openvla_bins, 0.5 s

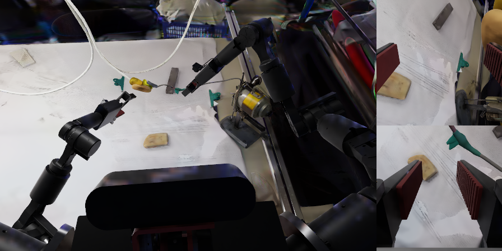R 0 -145 988, -48 30 83, 55 -63 55, 37. L -253 -93 1033, 26 -30 92, 61 -69 -40, 86. Camera 1054, -1 -63 -78

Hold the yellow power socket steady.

61 91 143 148 81 113 116 139 93 106 172 132 83 255
